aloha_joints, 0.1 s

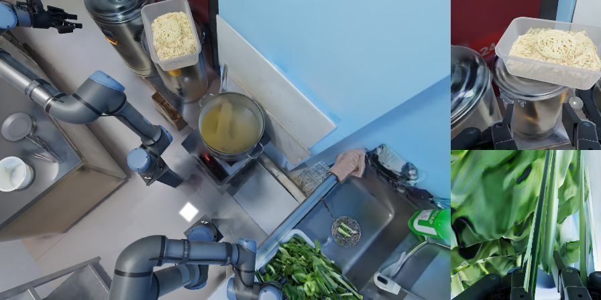R joints -137 -68 -134 -52 84 43, 136 -629 334, 10 -27 -96, -99 1 -10, 24. L joints 14 -109 -51 -138 41 124, 199 826 656, 81 -11 -58, -14 -99 0, 50. Camera 182 -223 1510, 16 19 -97, 77 -64 0
[0.248, -1.899, -0.887, -2.413, 0.711, 2.167, 0.57, -2.384, -1.190, -2.345, -0.908, 1.460, 0.748, 0.28]

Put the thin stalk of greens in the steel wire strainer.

[0.248, -1.899, -0.887, -2.413, 0.711, 2.167, 0.57, -2.397, -1.280, -2.395, -0.767, 1.463, 0.735, 0.28]
